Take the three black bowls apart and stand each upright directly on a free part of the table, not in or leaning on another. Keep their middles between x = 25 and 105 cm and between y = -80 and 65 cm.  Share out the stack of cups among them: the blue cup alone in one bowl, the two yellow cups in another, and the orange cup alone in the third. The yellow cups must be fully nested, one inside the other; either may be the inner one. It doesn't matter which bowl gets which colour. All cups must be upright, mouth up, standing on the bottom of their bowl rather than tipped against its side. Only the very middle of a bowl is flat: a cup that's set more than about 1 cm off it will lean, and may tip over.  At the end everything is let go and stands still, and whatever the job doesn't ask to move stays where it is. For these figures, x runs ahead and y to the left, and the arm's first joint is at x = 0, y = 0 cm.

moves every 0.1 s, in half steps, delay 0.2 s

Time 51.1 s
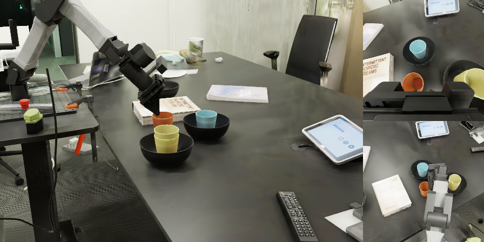C521 R480610562568572514508511401036

R510480497499502494500
R512478497499502494500
R512476497499502494500
R510478497499502494500
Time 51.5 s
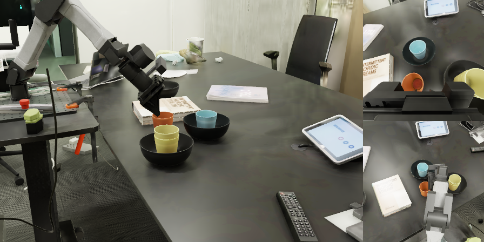C521 R480610562568572514508511401036

R510480495
R508488495
R504496498
hold
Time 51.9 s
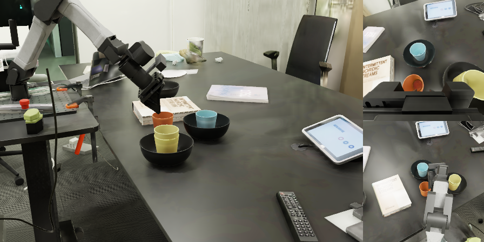C521 R480608562570570513508511401036

hold
R510526501
R521552506
R525568507
R525586511
R511582513501500508500
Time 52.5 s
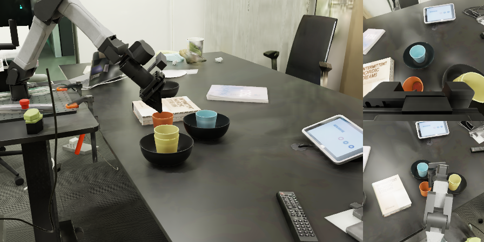C521 R484608562573567513508510401036

R505566510501500508500
R502544504
R504532502
R502532502
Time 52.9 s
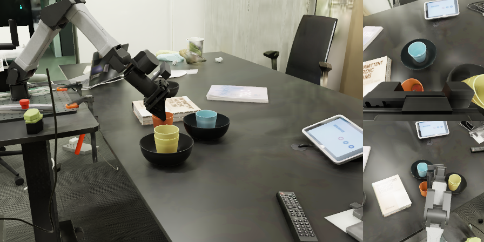C521 R485615563571569514508511401036

R496536502499502506500
R492536505501502508500
R490528505501500508500
R492514503
